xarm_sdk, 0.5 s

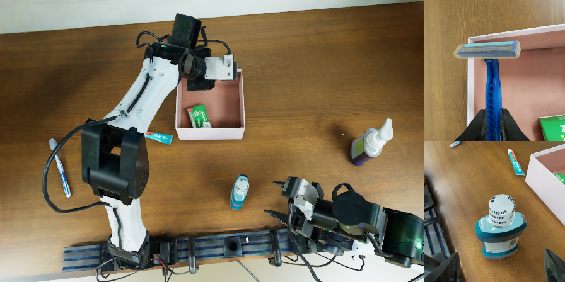R 89 -89 194, 42 75 -50, 87 -49 0, 62. L 440 11 143, 28 -49 -83, -93 7 -36, 11. Camera -3 45 865, 33 -1 -94, -8 -100 -1
right.set_servo_cartesian([89.2, -89.2, 194.3, 179.7, -59.8, 61.2])
right.set_gripper_position(534)
left.set_servo_cartesian([440.4, 11.4, 143.3, -156.6, -25.7, -104.6])
left.set_gripper_position(92)

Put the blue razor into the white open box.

right.set_servo_cartesian([89.4, -89.3, 194.4, 179.5, -59.9, 61.3])
right.set_gripper_position(531)
left.set_servo_cartesian([435.4, 10.6, 85.4, -159.0, -25.1, -103.5])
left.set_gripper_position(31)
